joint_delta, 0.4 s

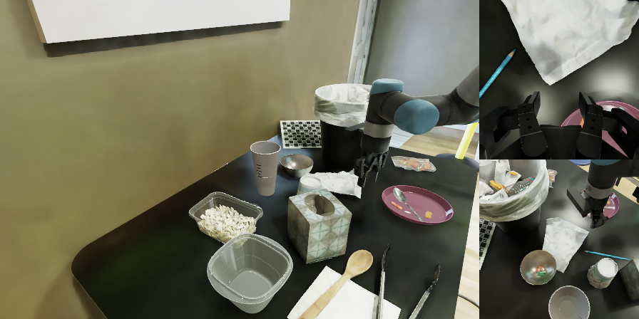R joints -219 -69 126 -147 -90 -27, 445 -190 81, 0 0 -100, -22 -98 0, 50. Camera 207 598 553, 63 -62 -47, -71 -70 -4

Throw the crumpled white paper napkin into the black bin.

R552550448502498219501
